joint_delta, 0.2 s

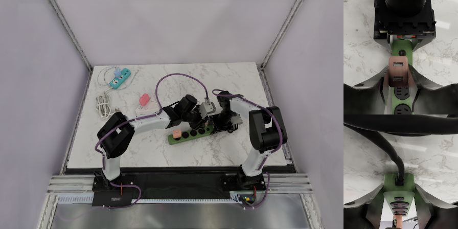R joints 11 102 61 -50 -7 88, 276 -184 22, -4 14 -99, -97 -25 0, 45. L joints -53 110 76 -4 19 13, 272 -128 102, 19 -79 -59, -97 -25 3, 27. Camera -172 1 949, 50 3 -86, 0 -100 -3

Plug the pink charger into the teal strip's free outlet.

R489497505490537504490 L499502496509500498473
